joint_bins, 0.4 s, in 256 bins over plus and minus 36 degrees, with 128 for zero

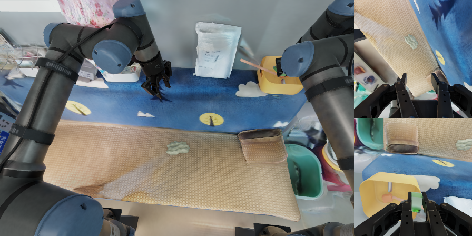R joints -73 -99 -69 -91 89 189, 618 -357 958, 19 4 -98, -13 99 1, 22. L joints -101 -100 -63 -108 79 -72, 497 114 965, -6 -18 -98, 87 -49 4, 52. Camera 79 -2 1510, 48 8 -87, 9 -99 -5

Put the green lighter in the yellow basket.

117 125 136 118 127 132 1 128 128 128 128 128 128 151
